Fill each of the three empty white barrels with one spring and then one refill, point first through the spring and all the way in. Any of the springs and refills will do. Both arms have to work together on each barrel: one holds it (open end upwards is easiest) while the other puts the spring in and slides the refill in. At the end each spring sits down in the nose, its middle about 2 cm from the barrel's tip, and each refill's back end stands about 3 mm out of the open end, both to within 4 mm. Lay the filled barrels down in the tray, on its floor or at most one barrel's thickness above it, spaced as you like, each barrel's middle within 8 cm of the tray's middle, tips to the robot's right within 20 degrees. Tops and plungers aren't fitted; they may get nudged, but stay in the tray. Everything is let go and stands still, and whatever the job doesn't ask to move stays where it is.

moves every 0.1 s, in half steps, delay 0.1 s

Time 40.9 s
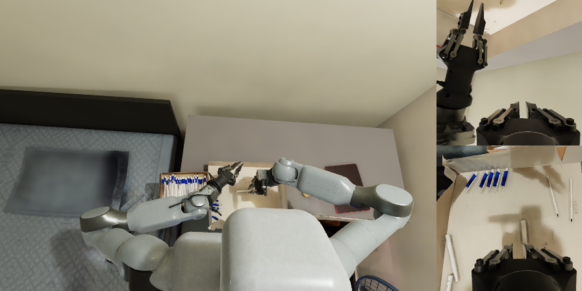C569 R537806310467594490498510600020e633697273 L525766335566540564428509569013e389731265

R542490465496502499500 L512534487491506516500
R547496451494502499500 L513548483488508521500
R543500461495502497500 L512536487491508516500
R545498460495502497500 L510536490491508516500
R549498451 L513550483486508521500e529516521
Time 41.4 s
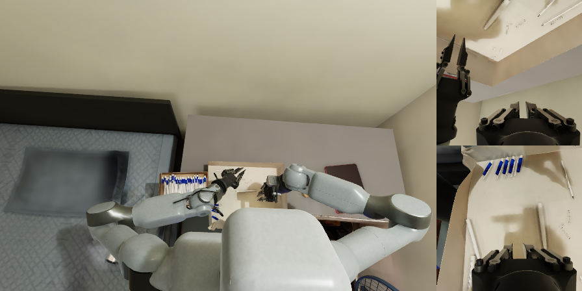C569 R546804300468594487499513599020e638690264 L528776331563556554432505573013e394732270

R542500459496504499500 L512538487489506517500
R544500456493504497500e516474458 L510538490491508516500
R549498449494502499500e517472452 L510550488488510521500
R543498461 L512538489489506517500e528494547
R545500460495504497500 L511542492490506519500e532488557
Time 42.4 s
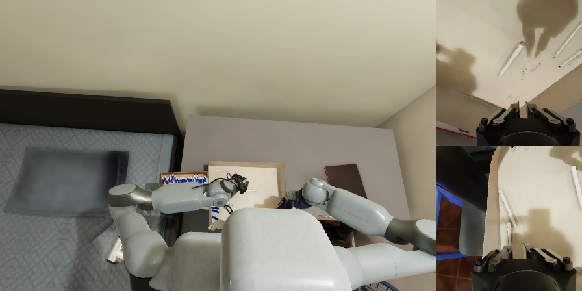C569 R564805281470593479503523597020e644683245 L534799323547583531442501582013e409733287

R513514483489502496500 L505544505494504511500
R510508488493502497500 L503528505498502509500
R505508493493502497500 L505522505499502504500e519470541
R501510496493502497500 L503522505499502504500e516460550
R500510498494502499500 L498520511499502506500
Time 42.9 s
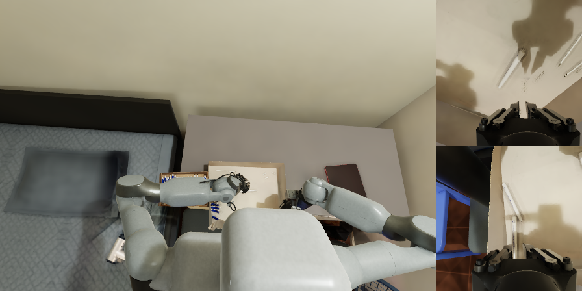C569 R566807278471592473506530595020e644684248 L536808324542587526445501584013e415730296

R501508496 L501518504
R503506495496500499500 L501514504499500504500e516474529
R501506496 L503512504e520466537
R502506498496502499500 L504510507501502504500
R501506496 L499514504
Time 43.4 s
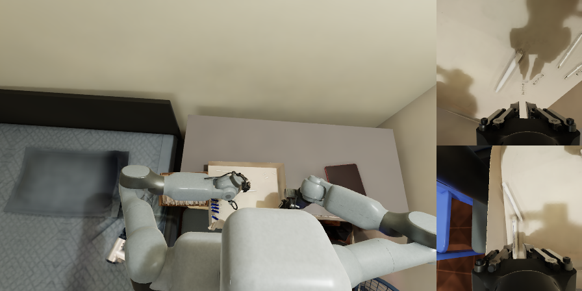C569 R566809278471591470506533594020e643685251 L536811325539588525446500584013e418724303

R502506498 L501512504e515474525
R502504498 L500506502e513472524
Re498496511 L499500504
Re498496509
R503500504
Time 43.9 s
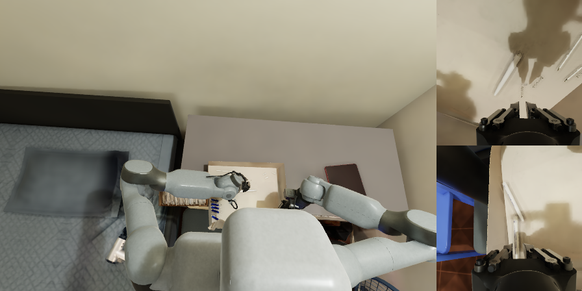C569 R566809277471591469507534594020e643685252 L536813325539589524446500584013e420720306

hold
hold
hold
hold
hold
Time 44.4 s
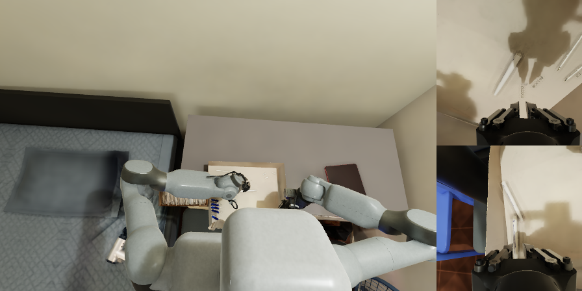C569 R566810277471591470507534594020e643685252 L536813325539589525446500584013e421720307

hold
R491514494 L505516505
R481530490498500498500 L510532508500502500500
R476542481 L510544508e530496514
R474546481 L510548508e534496515
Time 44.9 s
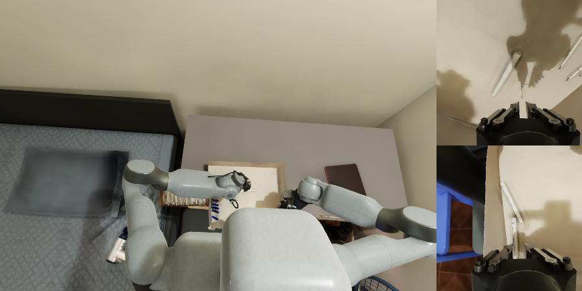C569 R564813277472591470508534594020e642686255 L538816326539589524447500585013e423721307

R481534479 L508534511
R490522484 L504522507
R494512493 L503514504
R497506495 L504514499
R497504496 L502510498e512492510
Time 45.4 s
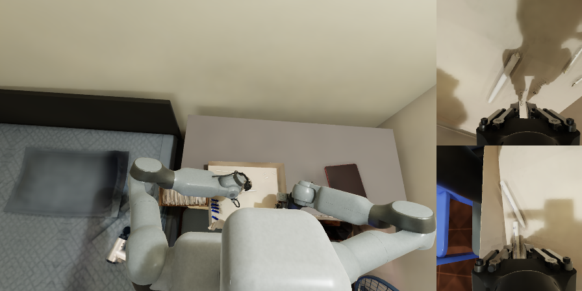C569 R561819274472591469508535594020e640690260 L540822328539589525447500585013e428720309

R499506496e496494511 L499508496e510488510
R499506496500498500493e497494513 L498504500500502502495
R500504500502498500493 L498506500500500502495
R498504500502500500482 L500506498498500500488
R498504498500500500486 L498506498498500500491
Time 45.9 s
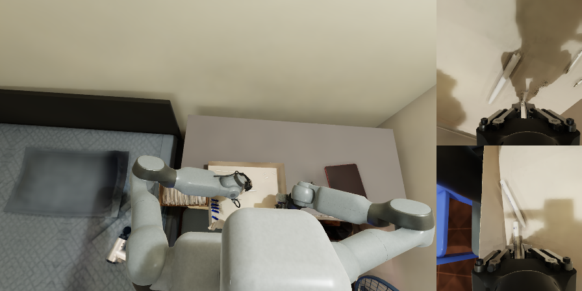C569 R561821274472591469507534594012e640689261 L540823328539589525447500585006e429719310

R502478500499500504493 L493478495502498498500
R507452505502502508493 L486450493505496495500
R510420520505508515493 L483412489510494488500
R508402529506512519493 L483390487511492483497
R492412551509518523492 L482386493516490478497
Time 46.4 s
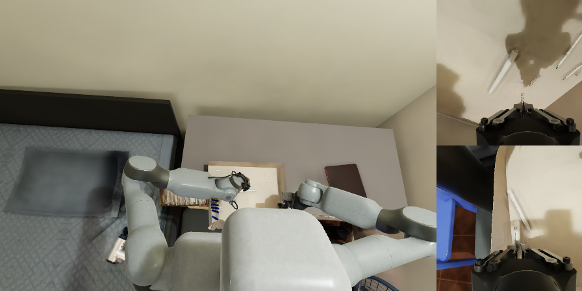C569 R561810275464588470506534594009e643685253 L537812328542586531443498582003e422717309

R472426561512520526492 L486390503519488476497
R465448560510518527492 L485412507519486476497
R463462557507518525492 L488424511518486476497
R476480542505514515492 L488454502511492483497
R473482538505512515492 L489452506513492483497
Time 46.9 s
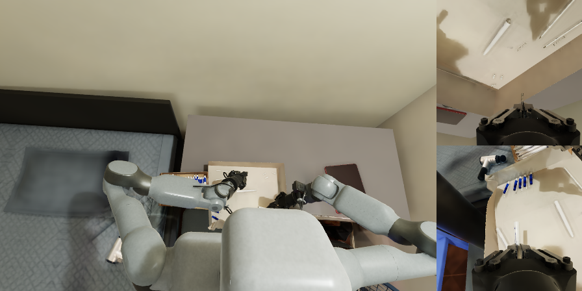C569 R553795288442579483514530594009e645681243 L533789331553569550433497574003e408714303

R463474547506514521492 L486442513516488480497
R472480541506512517492 L489456506511490485497e476514472
R474480540506512517492 L491458504511490485497e478516472
R465474548506514521492 L486444513516488480497
R472478541506510517492 L488454509513490483497
